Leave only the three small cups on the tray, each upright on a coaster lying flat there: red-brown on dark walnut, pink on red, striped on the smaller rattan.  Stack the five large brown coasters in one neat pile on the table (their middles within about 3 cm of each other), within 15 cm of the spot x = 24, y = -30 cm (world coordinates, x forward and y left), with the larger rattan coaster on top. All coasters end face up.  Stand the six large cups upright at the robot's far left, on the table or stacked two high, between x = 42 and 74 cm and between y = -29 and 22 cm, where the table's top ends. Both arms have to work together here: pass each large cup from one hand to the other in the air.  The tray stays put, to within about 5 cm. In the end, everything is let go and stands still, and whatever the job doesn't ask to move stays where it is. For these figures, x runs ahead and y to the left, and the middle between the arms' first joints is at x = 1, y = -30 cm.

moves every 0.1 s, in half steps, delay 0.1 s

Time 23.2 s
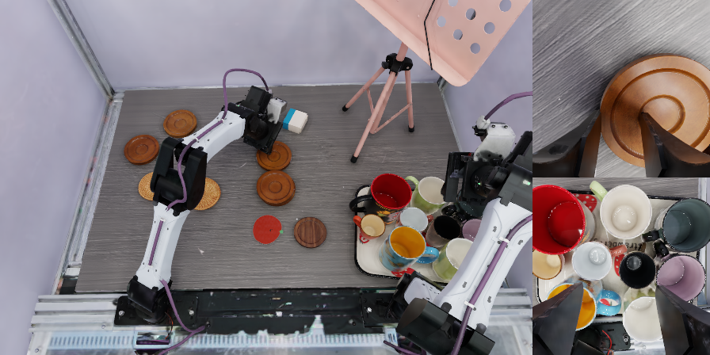C560 R599674345505577563600499494065 L491733414531587538584493447036

L505416521509500494490
L513420529514500490490
L522430535518502488490
L523436536519502487490
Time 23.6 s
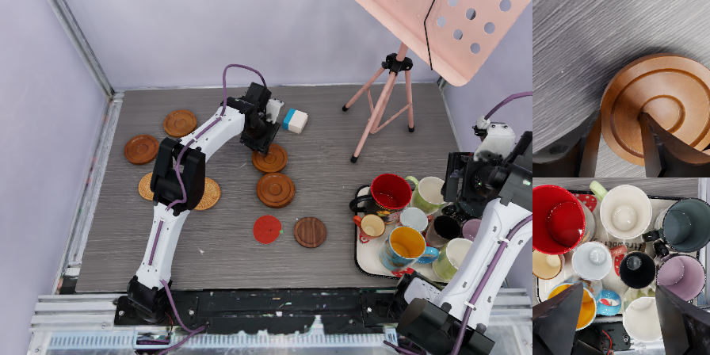C560 R599674345505577563600499494065 L488731410526591533585494448036

L524434542520502485490
L526434543522502483490
L525438540520502485490
L520452531517502487490
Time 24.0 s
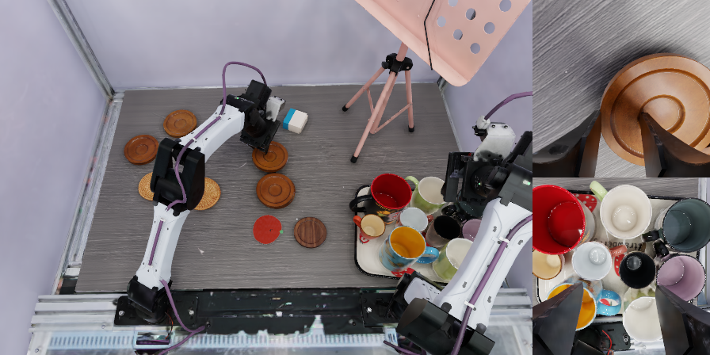C560 R599674345505577563600499494065 L489728412527590535585494448036

L517464522513502489490
L512472514509502491490
L509476509506502495490
L505482506
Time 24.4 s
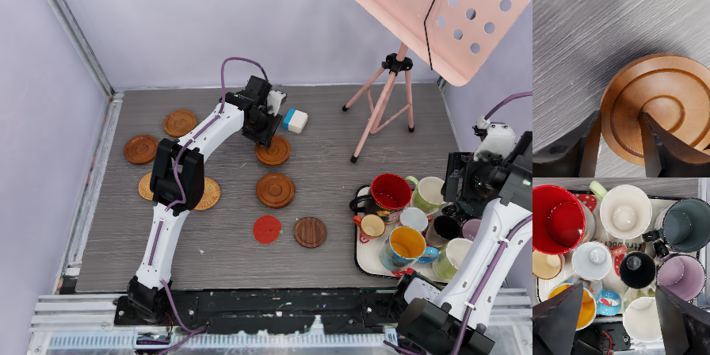C560 R599674345505577563600499494065 L491725415531587539585494447036

L503490502
hold
L498506496
L498506496
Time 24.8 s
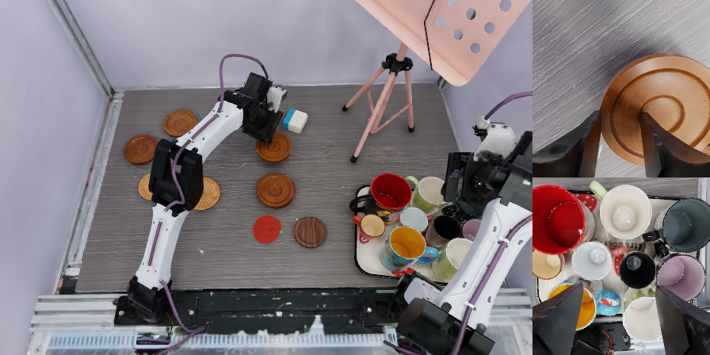C560 R599674345505577563600499494065 L492722416532585541584494446036

L498506496
L498506496
L498506496
L498506496
L498506496
L498506496
L497506498
L503478485504502498490
L510452473508506496490
L513434443512510494490
L521424429515514493490
L529456418512518494490
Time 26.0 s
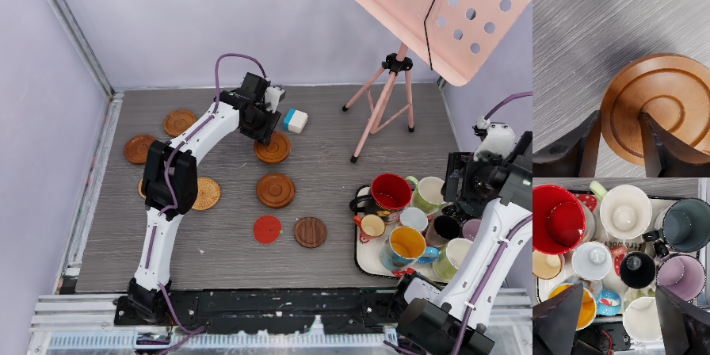C560 R599674345505577563600499494065 L491717411533584542583494445036

L533494420508518496490
L526538430500514500490
L519566440496512502490
L515568444496510502490
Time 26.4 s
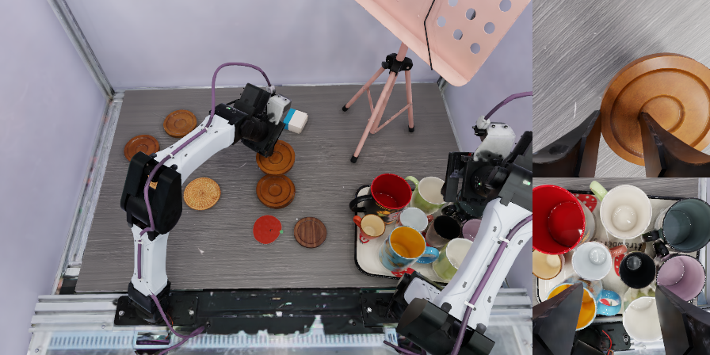C560 R599674345505577563600499494065 L494712398539582542579495438036

L514558446497510500490
L511548457498508499490
L512542469500506500490
L507544480497504500490
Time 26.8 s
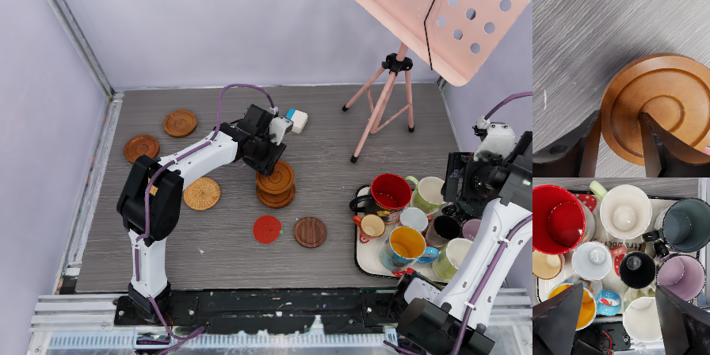C560 R599674345505577563600499494065 L494721389538584538576494435036

L501548481494502505490
L500538486495502504490
L503532490495502504490
L504530491495502504490
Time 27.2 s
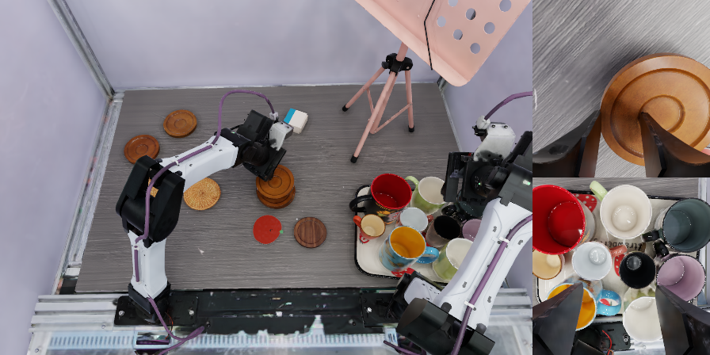C560 R599674345505577563600499494065 L493724387538585537576494435036

L504526491495502504490
L504526491495502504490
L504526491495502504490
L503526492
L500526493
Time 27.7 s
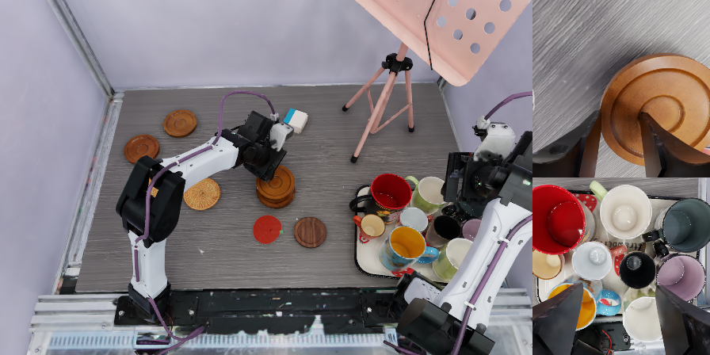C560 R599674345505577563600499494065 L494724387539585537575494434036

L498526496
L496524495
L498518496
L497508498
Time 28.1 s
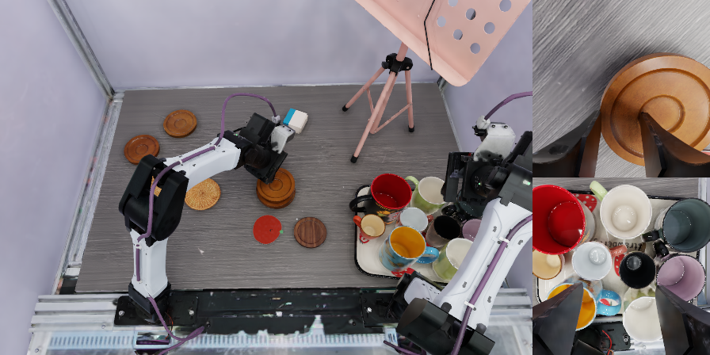C560 R599674345505577563600499494065 L494727386538586535575494434036

L498504499
L498504499
L498504499
L498504499
L498504499
L498504499
L498504499
L498504499
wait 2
L498502499500500500527
L498502499500500500527
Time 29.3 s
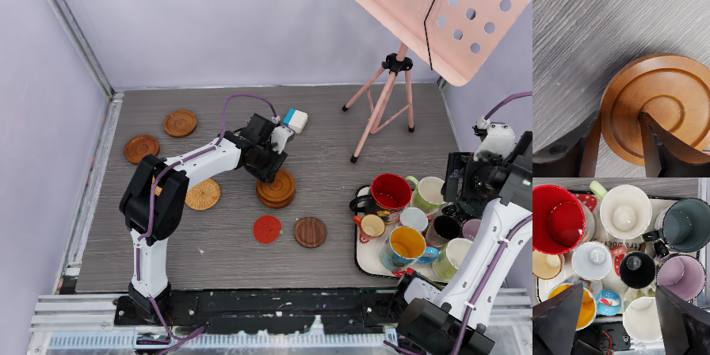C560 R599674345505577563600499494065 L494727386538586535575494434037

L498500499500500500523
hold
hold
hold
